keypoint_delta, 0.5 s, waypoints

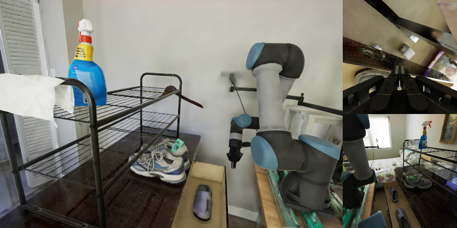R 401 544 884, -17 81 -56, 30 -50 -81, 1. Camera 447, 1 26 96, 100 -5 0

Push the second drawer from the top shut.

R504544503492494494486497501
